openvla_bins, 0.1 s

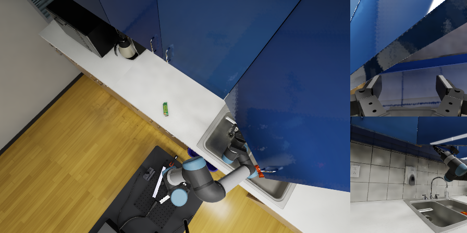R 403 40 899, 25 -79 -56, 93 36 -10, 70. Camera 1445, 0 -27 -96

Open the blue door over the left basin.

124 130 127 128 128 128 209
